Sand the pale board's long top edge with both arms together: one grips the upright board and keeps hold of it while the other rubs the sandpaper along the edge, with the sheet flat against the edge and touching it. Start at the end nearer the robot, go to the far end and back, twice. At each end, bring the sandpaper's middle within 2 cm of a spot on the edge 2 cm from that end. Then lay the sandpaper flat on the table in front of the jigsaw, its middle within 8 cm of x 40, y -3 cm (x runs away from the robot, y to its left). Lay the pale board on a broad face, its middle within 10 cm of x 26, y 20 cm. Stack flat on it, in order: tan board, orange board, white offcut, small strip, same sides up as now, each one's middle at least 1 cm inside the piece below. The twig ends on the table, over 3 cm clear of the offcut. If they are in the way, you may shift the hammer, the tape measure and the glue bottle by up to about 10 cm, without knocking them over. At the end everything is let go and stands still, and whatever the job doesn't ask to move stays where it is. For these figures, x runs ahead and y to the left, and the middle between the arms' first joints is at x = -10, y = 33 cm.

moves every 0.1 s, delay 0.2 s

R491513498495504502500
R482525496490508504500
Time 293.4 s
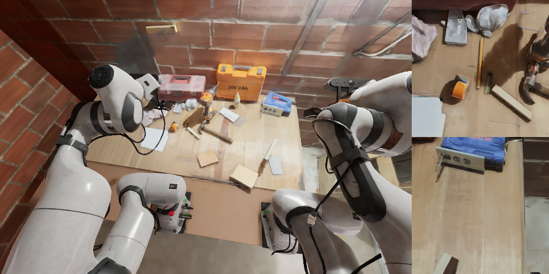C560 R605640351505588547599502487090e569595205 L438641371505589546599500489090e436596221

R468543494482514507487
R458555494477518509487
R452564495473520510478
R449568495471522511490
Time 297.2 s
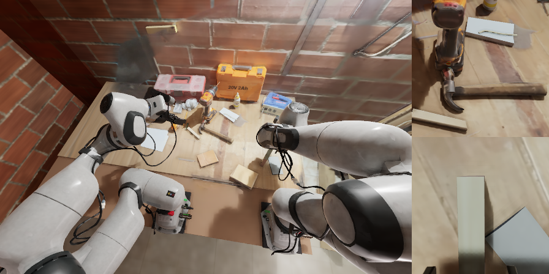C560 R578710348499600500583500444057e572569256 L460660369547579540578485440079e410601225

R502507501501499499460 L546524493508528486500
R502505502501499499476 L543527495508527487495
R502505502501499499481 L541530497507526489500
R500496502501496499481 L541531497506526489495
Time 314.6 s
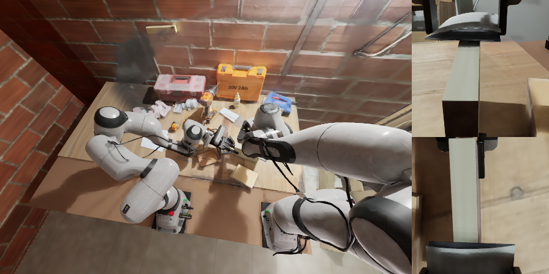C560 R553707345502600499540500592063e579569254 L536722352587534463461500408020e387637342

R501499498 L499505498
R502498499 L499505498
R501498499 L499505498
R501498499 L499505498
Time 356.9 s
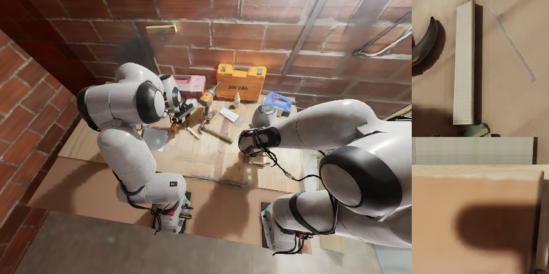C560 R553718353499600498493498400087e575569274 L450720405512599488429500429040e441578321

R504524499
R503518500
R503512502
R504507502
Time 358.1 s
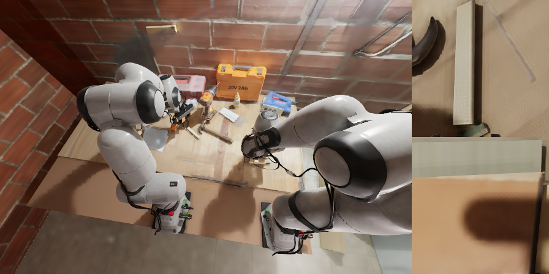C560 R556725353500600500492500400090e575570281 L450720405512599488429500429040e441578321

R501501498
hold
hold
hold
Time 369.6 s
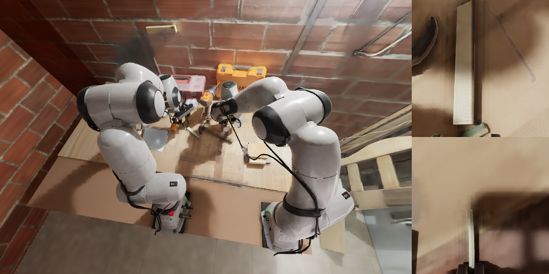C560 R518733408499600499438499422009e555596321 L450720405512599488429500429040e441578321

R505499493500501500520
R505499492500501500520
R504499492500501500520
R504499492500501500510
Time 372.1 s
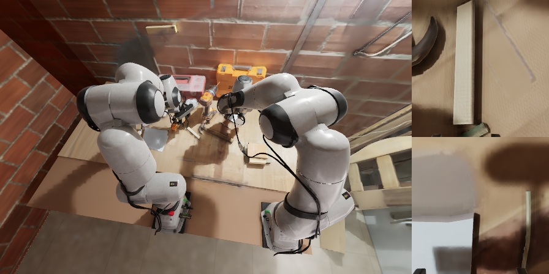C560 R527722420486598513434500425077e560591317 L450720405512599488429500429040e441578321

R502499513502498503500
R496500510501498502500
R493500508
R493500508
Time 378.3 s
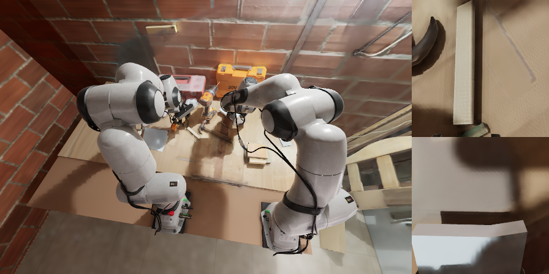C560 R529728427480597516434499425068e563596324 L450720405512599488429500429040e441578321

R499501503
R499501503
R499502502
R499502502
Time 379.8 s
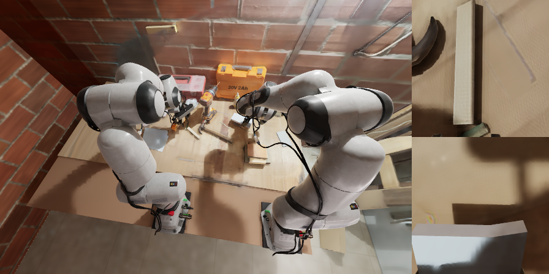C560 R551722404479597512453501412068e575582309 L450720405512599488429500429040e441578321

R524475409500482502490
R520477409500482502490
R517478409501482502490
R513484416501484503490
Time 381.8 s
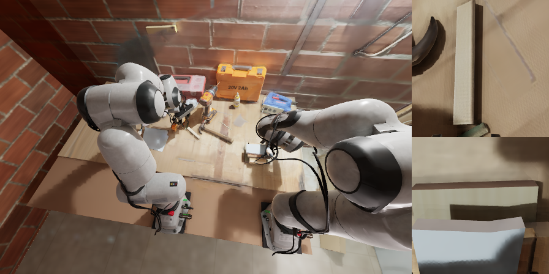C560 R568720352474597502490500400087e578569273 L450720405512599488429500429040e441578321

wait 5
R500496500
R500492500
R500484500
R500476500
R500471500
R501468499
R503473498
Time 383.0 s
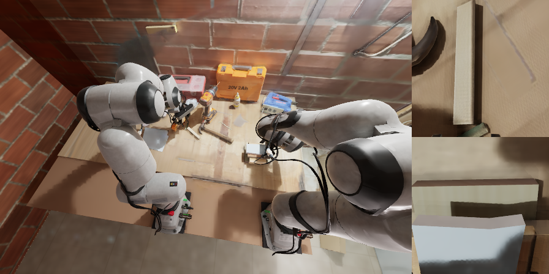C560 R567719352474597502492500400087e578568272 L450720405512599488429500429040e441578321

R505480497
R506487496
R506491495498502499500
R506493494498502499500
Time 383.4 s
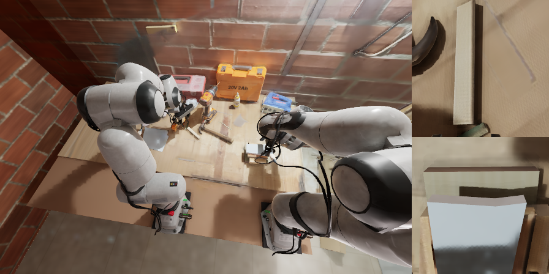C560 R566713353473596504492502400087e578568266 L450720405512599488429500429040e441578321

R506493495
R504494497
R502496498
R500498498
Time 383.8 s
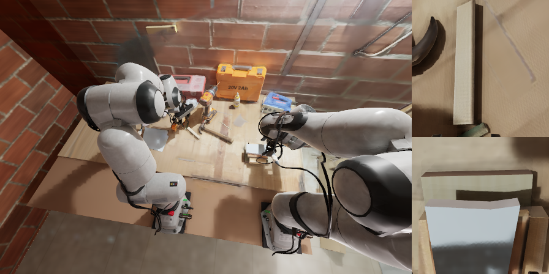C560 R567712352474596503491500400087e578568265 L450720405512599488429500429040e441578321

hold
hold
R499502500
R499502501
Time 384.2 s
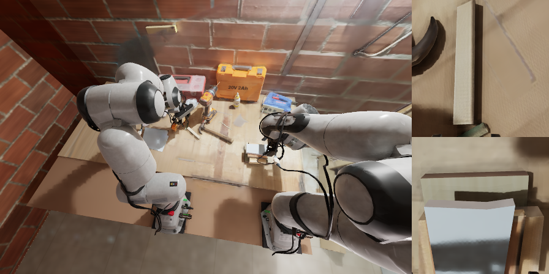C560 R568711351474597503490500400087e578568262 L450720405512599488429500429040e441578321

R499501502
R499501502
R499501502
R499501502
R499501502
R506491502 L507507494
R512481502500499499500 L514514489
R529468502500497499495 L521520483
R543458502500495499495 L525524479
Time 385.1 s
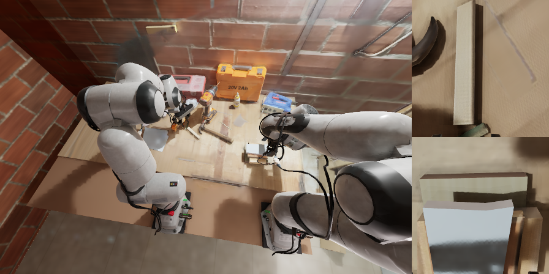C560 R568711351475597502491500400087e578568261 L451720405512599488429500429040e441578321

R560454502501493498486 L524524479
R571454501501490497491 L521522480
R578458501502487497483 L514519485
R581462501501485496491 L509516488
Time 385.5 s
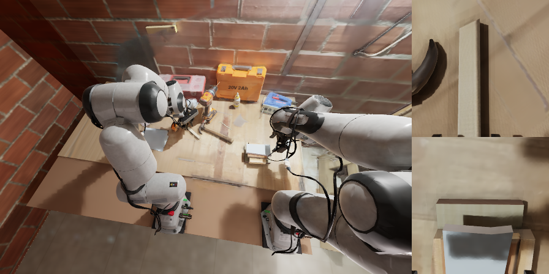C560 R581701352478598500496499400078e578569256 L457727401512598488428500431040e443579323

R580465502501484496482 L506515492
R578468503500483496490 L504515493
R568472504500485497486e505497520 L504511494
R560478505499487498495e506497524 L504506494
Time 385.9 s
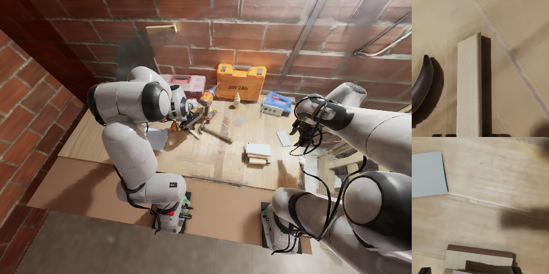C560 R605689352484599499509501400060e579569252 L460732399512598488428500431040e444581326

R541489505498490499500 L504503495
R524498505498493500500 L504503495
R511504505497495501500 L504503495499498500460
R506505504498496501500 L504503495499498500460
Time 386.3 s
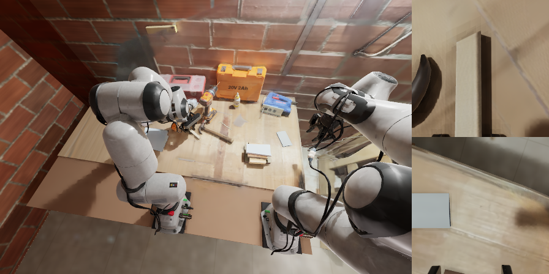C560 R621681353487599500518502402050e579569253 L460733398512598488428500431041e444581327

R505504504498496501500 L503502495499498500461
R504503504499496501500 L503503494499498500476
R504502503499497501500 L503503494499498501481
R503502503 L503503494499498501481
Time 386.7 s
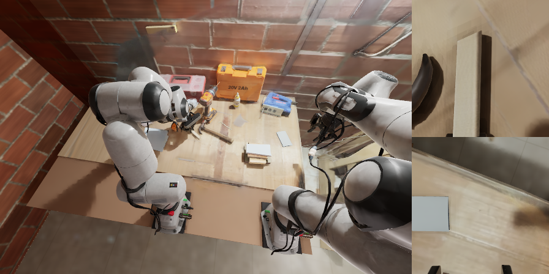C560 R622682353487599498520501402050e580569255 L460733399512598488428501430020e444581327

R502501501 L503503494499498501481
L503503494
L503503494
R498499500 L503503494
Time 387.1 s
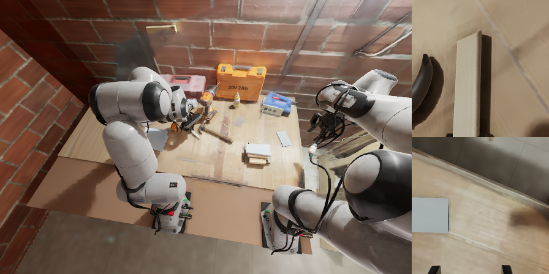C560 R623683354487599497522500402050e581568258 L460733399513598488428501430020e444581327

R498499500 L503503494
R498499500 L502498494
R498499500 L502493494
R498499500 L501483494
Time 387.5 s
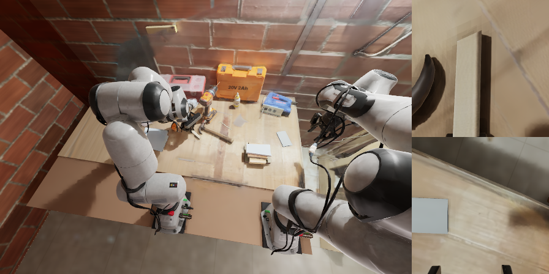C560 R623683354487599496522500403050e581568258 L460733399513598488430500429020e444581327

R498499500 L501474494
R498499500 L499474495
R498499500 L497475496
R498499500 L495480496
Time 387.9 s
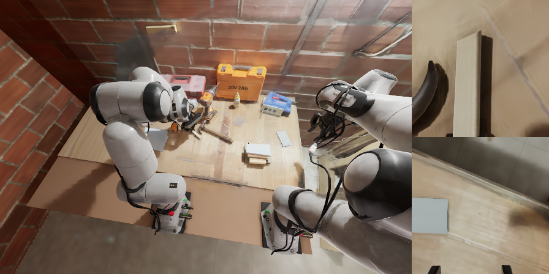C560 R623683354487599496522500403050e581568258 L462732398512598487430500429020e444581326

R498499500 L495484496
R498499500 L495487496
R498499499 L495487497
L495488498
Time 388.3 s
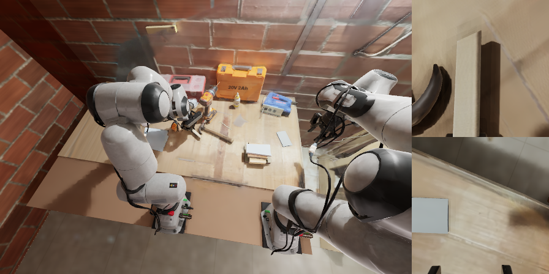C560 R623683354487599497522500403050e581568258 L462729398512598487430500429020e444579324

L495490498
L495495499
L496499499
L497502500
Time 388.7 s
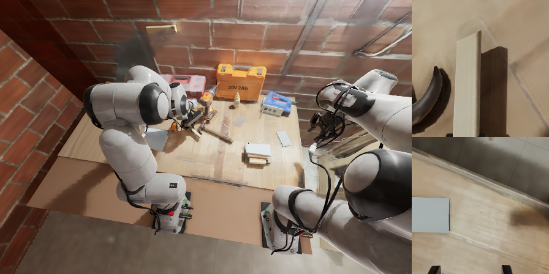C560 R623682354486599497522500402050e581568258 L462726397512598487430500429020e444578321

L498503501
L499503502
L500503502
L500503502
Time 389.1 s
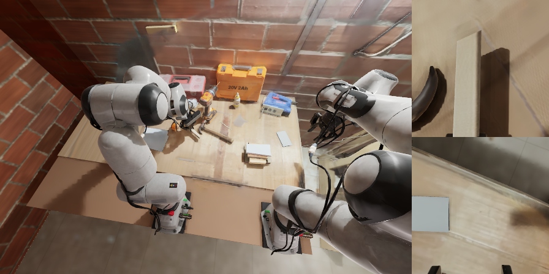C560 R623682354486599497522500402050e581568257 L461726397512598487430500429020e444577320

L501503502
L501503502
L501503502
L501502502
L501502502
L501501503
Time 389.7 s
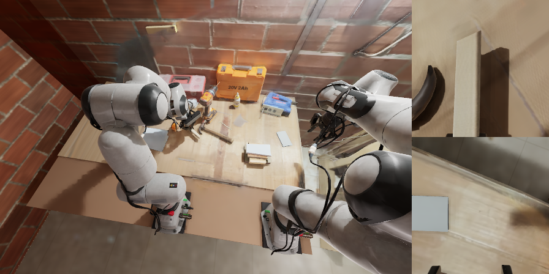C560 R623683353486599497522500402050e581568257 L460726396512598487430499429020e444578320

L501501503
L501500504
L501500503
L501500502
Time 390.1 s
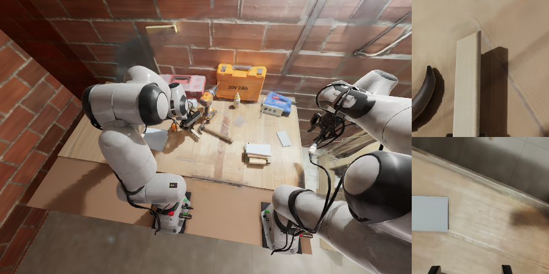C560 R623683353486599497522500402050e581568257 L461726396512598487430499429020e444578321

hold
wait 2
L506488493501499500490
L512475485501497500490
L522459473501495500490
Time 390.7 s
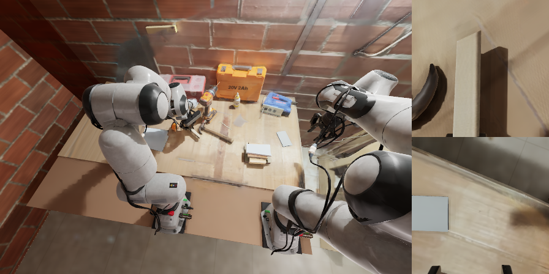C560 R623683353486599497522500402050e581568257 L461726397512598487430499429020e444578321

L529446460500493500490
L538444445500490500490
L544448436500488499490
L553463429500486498490
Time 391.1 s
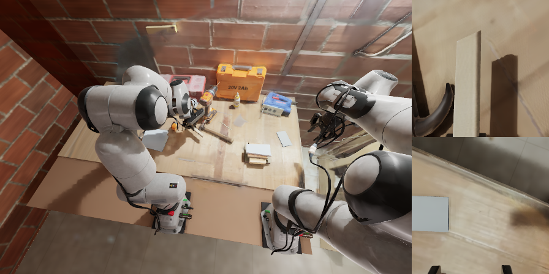C560 R623682354486599497522500402050e581568257 L467719394512599488433499425020e445575314

L559477427500485498490
L564488430500484498490
L567493435500484498490
L570495444501483498490
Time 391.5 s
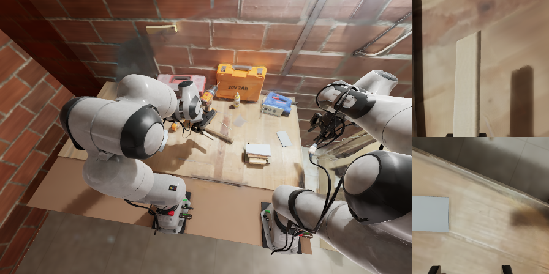C560 R623682354486599497522500402050e581568257 L484709378513599489444498417020e448570296

L571496450501483498490
L574495458501482498490
L575495463501482498490
L578496470500482497490
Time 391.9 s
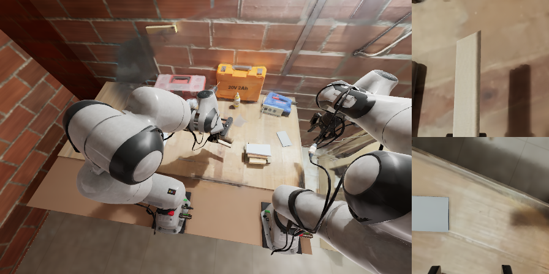C560 R623682354486599497522500402050e581568257 L507709363513599492458499409020e451569289

L582497477499483497490
L585497485498484498490
L586496491498485498490
L580497496498486498490
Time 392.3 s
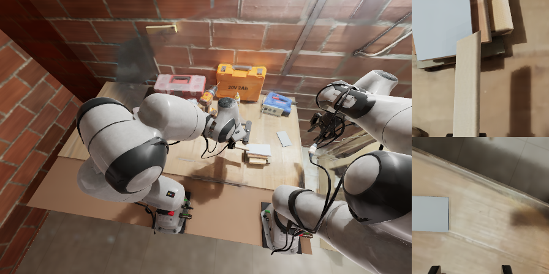C560 R623682354486599497522500402050e581568257 L530706353515599497475501403020e455569289

L572498498497488498490
L553507500497491499490
L538514500497494499490
L521524500498497500490
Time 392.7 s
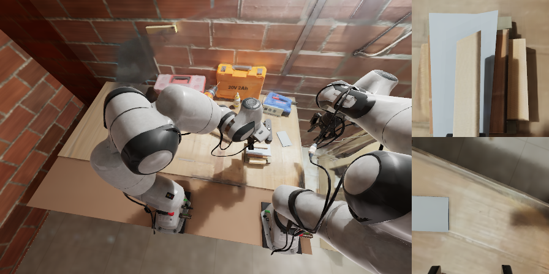C560 R623682354486599497522500402050e581568257 L551704352517599500488502401020e460572298

L510531501
L504528501
L502523500
L501514500
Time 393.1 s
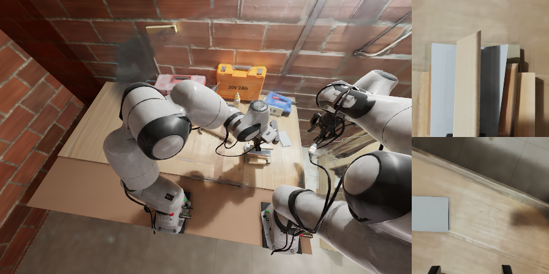C560 R623682354486599497522500402050e581568257 L560710352518598499493500400020e465576307

L501506501
hold
hold
L501499500501500501520
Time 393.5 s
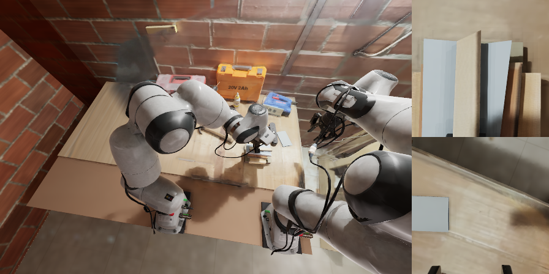C560 R623682354486599497522500402050e581568257 L560715352518598498493499400020e467578311

L500500500501500501520
L500500499500500501520
L499500500500500500512
hold
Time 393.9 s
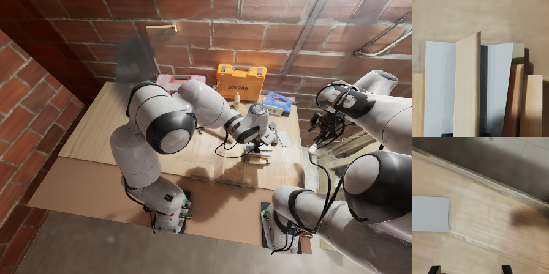C560 R623682354486599497522500402050e581568257 L561715352517598499493500400033e468578311

hold
hold
hold
hold
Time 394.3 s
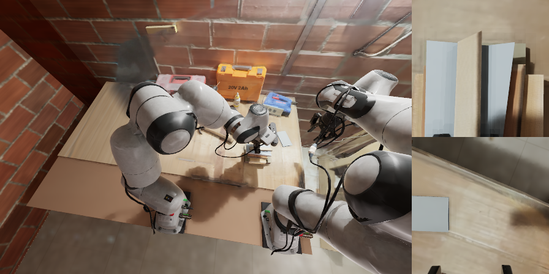C560 R623682354486599497522500402050e581568257 L561715353517598499493500400039e468578311

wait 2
L499495498
L499491498
L499483498
L499476498
L494468499
L489463500
L473458504
L459456508
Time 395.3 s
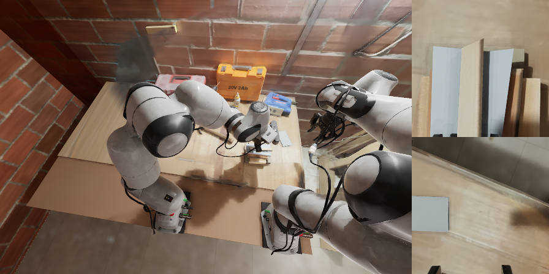C560 R623682354486599497522500402050e581568257 L561710353518598499494500400039e466576307

L438458512500501501508
L421461514501501501508
L410463515502501502513
L405464516502501501506
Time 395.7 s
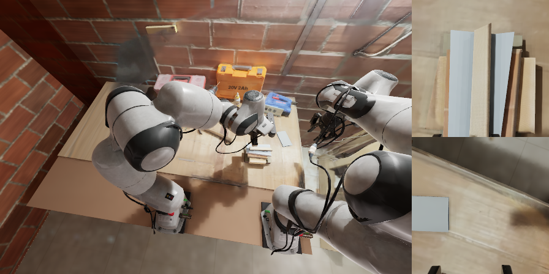C560 R623682354486599497522500402050e581568257 L552698356519598497494498400044e459572297

L407465514502501501510
L411467513501501500505
L423472509501501500507
L435476507
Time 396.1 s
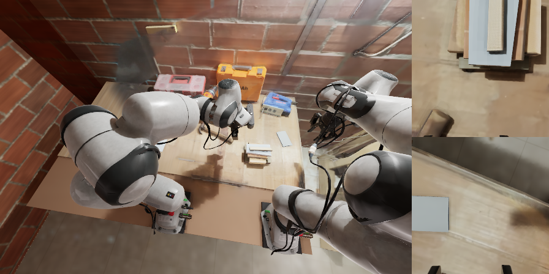C560 R623682354486599497522500402050e581568257 L526688363517599498494499400055e450569280

L458485501
L477492497
L490497495
L495500495
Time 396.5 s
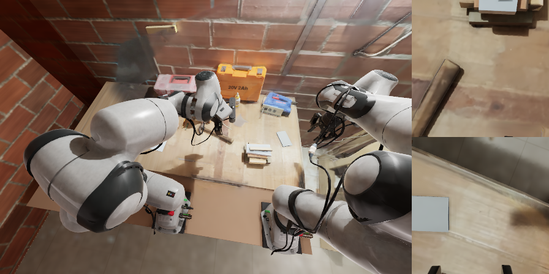C560 R623682354486599497522500402050e581568257 L509682366517599499494500400060e444569270

L496500496
L496500496
L497499497
L497499498
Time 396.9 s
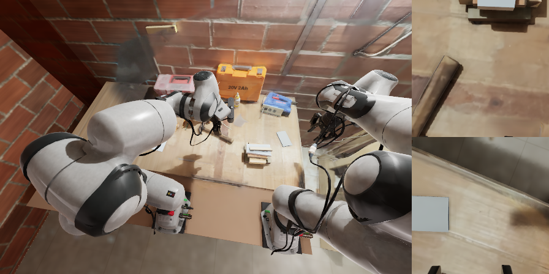C560 R623682354486599497522500402050e581568257 L508681365517599499493500400060e443569268

L498498498
L499499499
hold
hold
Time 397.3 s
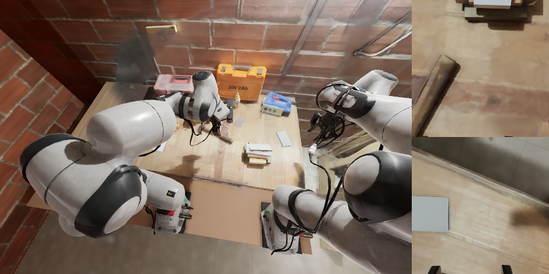C560 R623682354486599497522500402050e581568257 L507681365517599499493500400060e443569268

hold
hold
hold
hold
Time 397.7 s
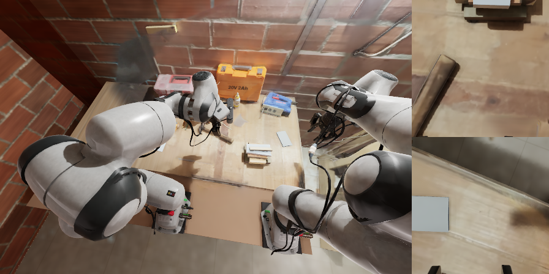C560 R623682354486599497522500402050e581568257 L507681364517599499492500400060e443569267

hold
hold
hold
hold
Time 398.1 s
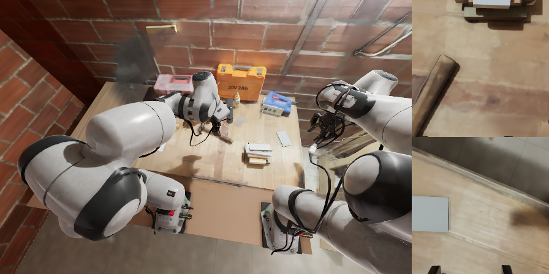C560 R623682354486599497522500402050e581568257 L507681364517599499493500400060e443569267

hold
hold
hold
hold
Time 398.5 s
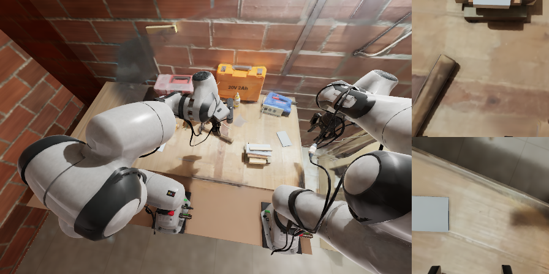C560 R623683354486599497522500402050e581568257 L507681364517599499493500400060e443569267

hold
